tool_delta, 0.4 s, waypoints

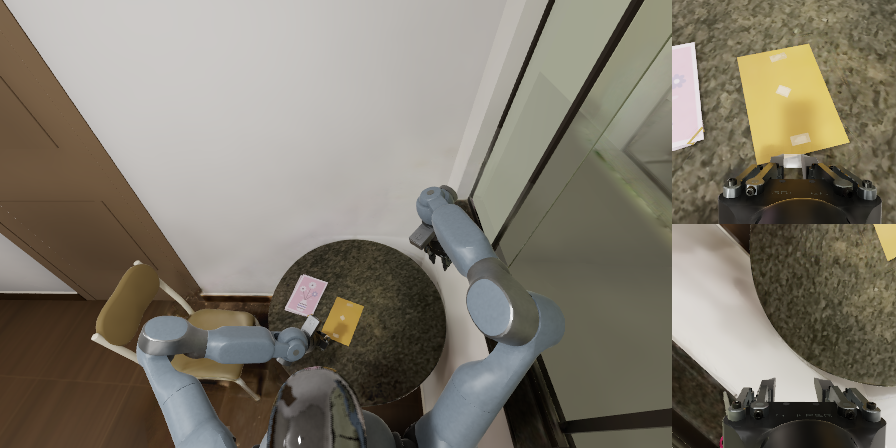R 325 834 573, 27 96 3, -63 16 76, 42. L -64 1175 476, 32 85 41, 79 0 -61, 19. Camera 1224, -2 74 68, 100 2 0

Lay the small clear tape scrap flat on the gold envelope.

R528529525497512514511 L550500535500505499481
